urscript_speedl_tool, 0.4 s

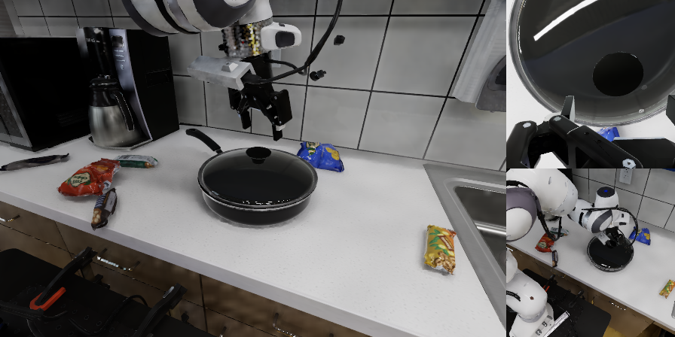R 23 186 511, 17 97 17, -70 -1 71, 88. Camera 347, 1 47 88, 100 -2 0

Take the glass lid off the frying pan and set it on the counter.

speedl(in_tool([0.021, 0.000, 0.085, 0.04, -0.07, 0.11]), a=5)
rq_move(0)
